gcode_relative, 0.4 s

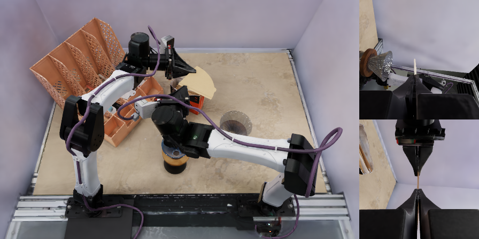R 301 -6 317, 99 6 -15, 15 -7 99, 0. L 394 -40 298, 6 -99 -11, 17 -10 98, 0. Camera -165 6 966, 48 0 -88, 0 -100 0

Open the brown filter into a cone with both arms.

T1 G91 G1 X-0.1 Y-1.0 Z0.3 A0.0 B-0.1 C-0.3 S14.0
T2 G91 G1 X-0.8 Y0.2 Z0.4 A-0.1 B-0.1 C-0.3 S0.0
